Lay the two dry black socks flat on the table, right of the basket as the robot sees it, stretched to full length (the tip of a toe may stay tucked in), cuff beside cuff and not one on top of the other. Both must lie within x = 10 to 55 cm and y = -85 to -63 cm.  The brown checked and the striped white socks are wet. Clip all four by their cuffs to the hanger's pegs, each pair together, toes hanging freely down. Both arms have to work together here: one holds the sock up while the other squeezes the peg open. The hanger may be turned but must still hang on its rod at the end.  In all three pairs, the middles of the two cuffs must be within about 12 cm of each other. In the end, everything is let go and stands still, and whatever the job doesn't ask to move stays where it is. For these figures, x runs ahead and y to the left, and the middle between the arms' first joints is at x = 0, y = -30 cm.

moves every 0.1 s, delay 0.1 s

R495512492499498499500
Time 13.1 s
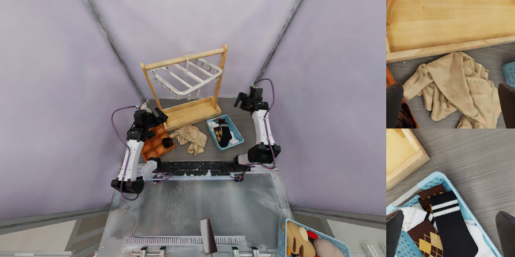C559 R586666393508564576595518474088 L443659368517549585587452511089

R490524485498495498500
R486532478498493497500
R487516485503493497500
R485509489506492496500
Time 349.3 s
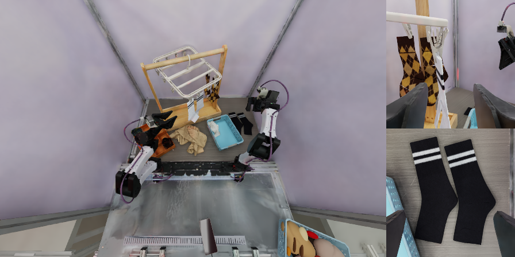C559 R611675396501563577600499499084 L468635355567446552561499421042

hold
hold
hold
hold
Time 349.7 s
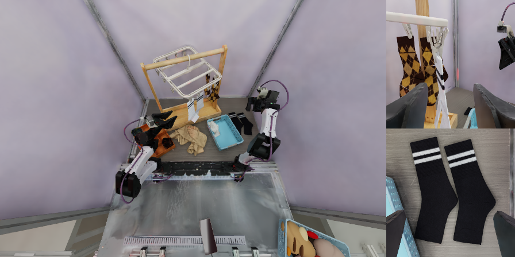C559 R611675396501563577600499499084 L468635355567446552561499421042

done
